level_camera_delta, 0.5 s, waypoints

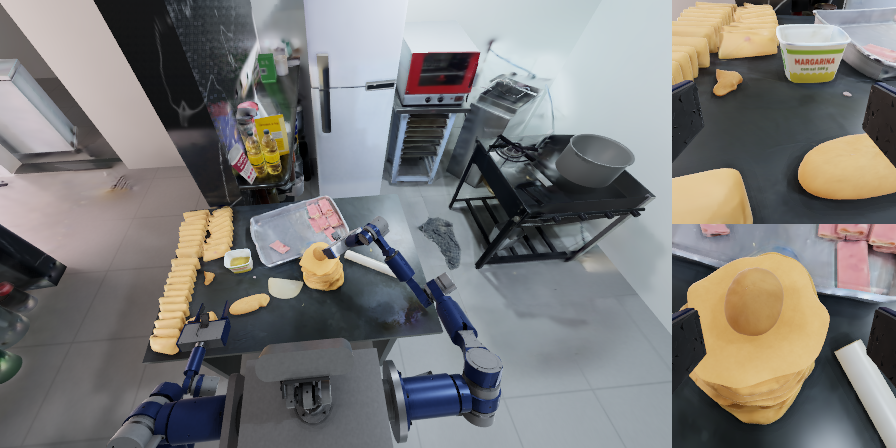R -23 967 651, -36 82 45, 78 0 63, 86. L -490 1040 419, -11 34 93, 99 -1 12, 86. Camera 1167, -1 78 62, 100 1 0

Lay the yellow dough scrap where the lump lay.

R534480500501500501500 L500500500500500500500
